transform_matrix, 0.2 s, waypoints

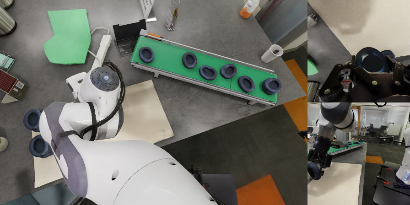R 463 437 166, 0 45 -89, -99 9 5, 78. Camera 291 202 818, 32 -9 -94, -1 -100 9
matrix: -0.105 -0.994 -0.005 0.463 -0.890 0.092 0.446 0.437 -0.443 0.051 -0.895 0.166; gripper: 0.078

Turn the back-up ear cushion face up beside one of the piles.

matrix: 0.067 -0.995 -0.070 0.458 -0.804 -0.096 0.586 0.468 -0.590 0.017 -0.807 0.176; gripper: 0.038
